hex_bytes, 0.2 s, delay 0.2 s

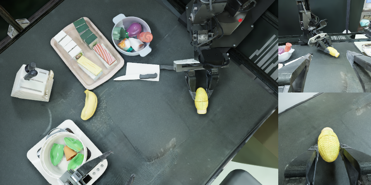R 184 672 148, 9 46 -89, -99 -2 -10, 34. L -39 533 -42, 69 -10 71, 72 0 -70, 60. Camera 706, 1 97 23, 100 -1 0

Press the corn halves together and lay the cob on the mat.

7FC7FD8047F68027FE1AE800800800800800800197
